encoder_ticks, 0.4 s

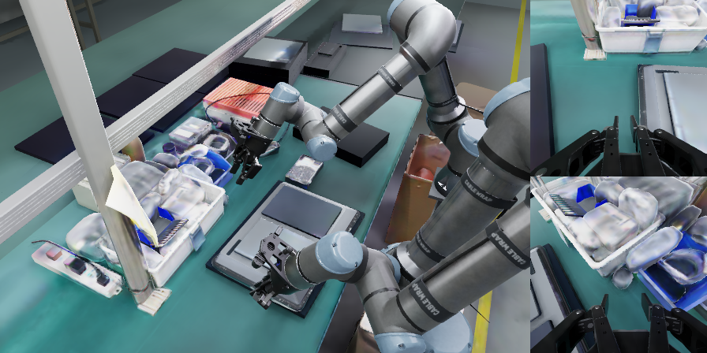R joints -53 -121 -103 -14 97 -10, 636 12 93, 35 42 -84, 76 -65 -1, 55. L joints -54 -71 -162 -6 70 30, 384 349 94, 59 0 -81, 0 -100 0, 22. Camera 108 835 936, 35 -67 -66, -89 -45 -1
1451,673,873,1892,3152,1932,55,1435,1236,201,1979,2843,2393,22

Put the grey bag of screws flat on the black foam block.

1447,668,876,1893,3152,1920,56,1435,1236,201,1979,2843,2393,22
